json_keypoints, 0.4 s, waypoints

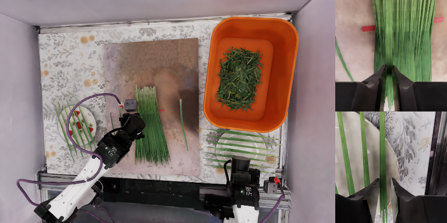R 179 -336 32, -5 -43 -90, -100 -2 6, 21. L 330 106 86, 34 4 -94, 14 -99 1, 6. Camera 477 -119 872, -10 14 -99, 9 -98 -15
{"right": {"points": [184.5, -285.0, 140.2, 199.1, -335.6, 30.4, 158.3, -336.6, 33.1]}, "left": {"points": [289.0, 100.8, 199.0, 332.2, 92.6, 86.5, 328.5, 118.8, 86.3]}}

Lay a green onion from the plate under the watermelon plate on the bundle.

{"right": {"points": [183.9, -285.0, 139.7, 197.8, -335.6, 30.0, 158.4, -336.5, 32.6]}, "left": {"points": [288.7, 101.1, 199.5, 332.0, 93.0, 87.1, 328.4, 117.9, 86.8]}}
